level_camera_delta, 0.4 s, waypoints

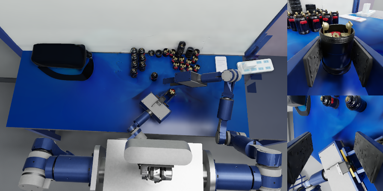R 139 1128 430, -73 67 15, 68 73 9, 53. L 165 1252 412, 70 22 68, 70 -2 -72, 35. Camera 1297, 1 95 30, 100 -1 0

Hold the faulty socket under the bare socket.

R500500500500500500501 L485486502488495487465
